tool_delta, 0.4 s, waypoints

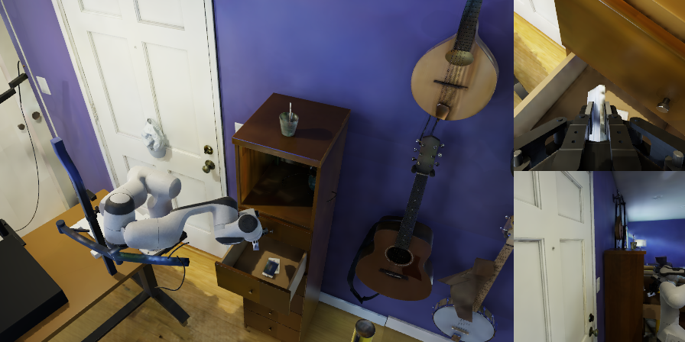R -25 1312 1136, 6 84 54, 97 -18 16, 12. Camera 856, -1 64 77, 100 1 0

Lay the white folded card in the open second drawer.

R446471607490492503488
